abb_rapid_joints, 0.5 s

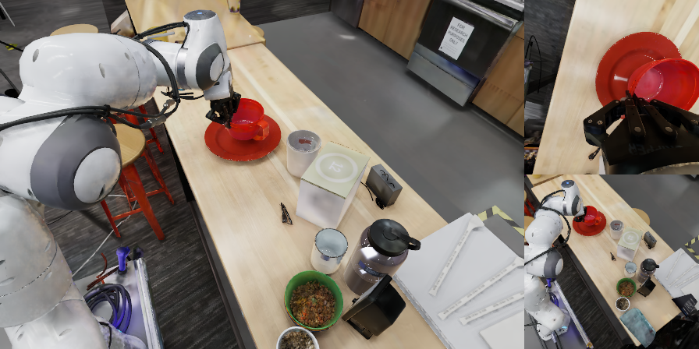R joints 19 10 24 -106 -8 123 112, 484 420 100, 12 6 -99, 90 41 14, 5. Camera 250 -289 697, 29 60 -75, 90 -44 0
MoveAbsJ [19.0,9.9,24.2,-105.8,-8.5,123.4,112.5], vmax, fine, tool0;
g_MoveTo 4.9;

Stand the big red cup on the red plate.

MoveAbsJ [19.0,9.5,24.2,-106.3,-8.3,123.5,112.3], vmax, fine, tool0;
g_MoveTo 0.4;
